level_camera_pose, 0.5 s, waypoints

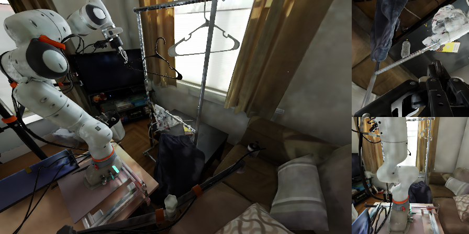R -329 204 909, 32 95 0, -12 4 99, 8. Camera 1068, 0 57 82, 100 0 0
R418551477532595500488504599008

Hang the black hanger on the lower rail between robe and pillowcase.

R411602464495600499480500598000
